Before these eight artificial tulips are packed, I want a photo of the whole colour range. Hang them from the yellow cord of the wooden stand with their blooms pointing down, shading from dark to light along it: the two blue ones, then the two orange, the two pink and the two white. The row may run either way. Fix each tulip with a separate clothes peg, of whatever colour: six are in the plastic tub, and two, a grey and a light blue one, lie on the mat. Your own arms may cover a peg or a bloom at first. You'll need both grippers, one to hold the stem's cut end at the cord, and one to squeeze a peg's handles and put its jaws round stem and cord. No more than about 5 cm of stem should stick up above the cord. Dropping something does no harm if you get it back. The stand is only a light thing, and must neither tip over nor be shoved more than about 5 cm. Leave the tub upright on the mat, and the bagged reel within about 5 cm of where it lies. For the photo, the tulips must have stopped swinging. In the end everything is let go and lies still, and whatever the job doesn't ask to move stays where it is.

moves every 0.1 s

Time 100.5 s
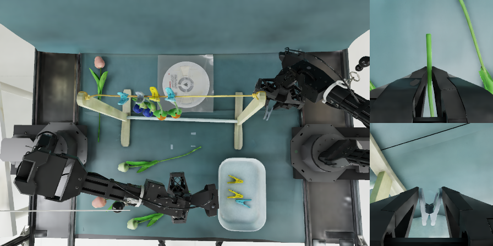C584 R567719284492596474594499467021 L488725212497600500503500400002

R499499501 L502497500
hold
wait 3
R498489503501499501500 L501492501501499499499
R495479505503498503500 L503484502502498498499
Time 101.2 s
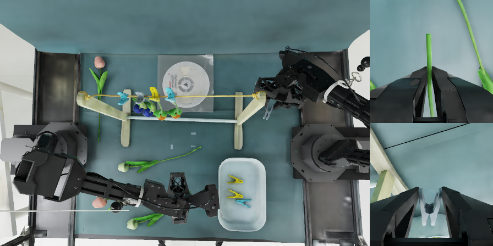C584 R566717285492596475595500467021 L489723212498600500504500400002

R485460511508493508500 L505472508507496495499
R477448516512488513500 L507464512512493492499
R470439521516484517500 L510460514515491488499
R467437521518482519500 L511459515517490486499
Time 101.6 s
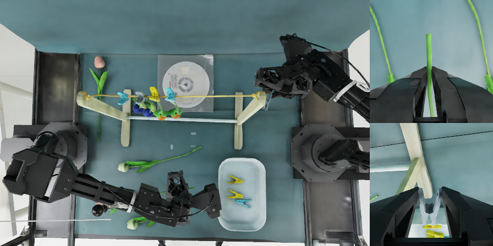C584 R559699292479597488596518481021 L492711217509599514514513402002

R466435522520482520500 L511459518518490485499
R465434521520482520500 L511458519518489485499
R465432521521483520500 L511457521519488483499
R465432520521483520500 L511456522520487482499
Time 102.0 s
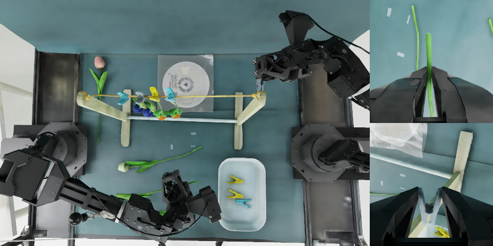C584 R548677300458591505591541509021 L496697224523590537533528410002

R464431517522483520500 L511455524520487481499
R464430513523482520500 L510455525521486480499
R463430507525481519500 L510454527522485478499
R463430502526480519500 L509453528522485477499
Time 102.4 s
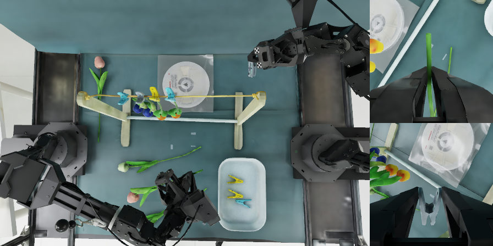C584 R537654305437576518575552541021 L500681233535571561557536426002

R462434492526478518489 L508453528522486477499
R463438486526478517489 L506454529521486477499
R463443477527477515493 L505456529521486477499
R464448472528477514500 L504458530521487478499
